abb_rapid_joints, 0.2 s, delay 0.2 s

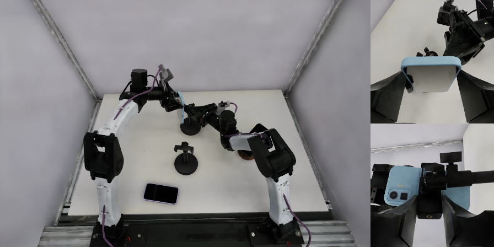R joints 22 126 68 57 -21 97, 494 4 175, 72 69 0, -7 8 -99, 35. L joints -12 124 110 -14 59 16, 513 60 234, 27 -92 -28, -94 -31 14, 76. Camera -81 20 904, 57 2 -82, -1 -100 -2
T_ROB_R: MoveAbsJ [22.2,125.8,68.5,56.8,-20.6,96.8], vmax, fine, tool0;
T_ROB_R: g_MoveTo 35.1;
T_ROB_L: MoveAbsJ [-12.3,123.6,109.7,-14.1,58.9,15.7], vmax, fine, tool0;
T_ROB_L: g_MoveTo 75.5;

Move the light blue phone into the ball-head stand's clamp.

T_ROB_R: MoveAbsJ [30.9,119.1,58.0,59.8,-0.2,96.1], vmax, fine, tool0;
T_ROB_R: g_MoveTo 0.0;
T_ROB_L: MoveAbsJ [-10.5,123.5,109.9,-13.6,55.6,17.0], vmax, fine, tool0;
T_ROB_L: g_MoveTo 35.4;
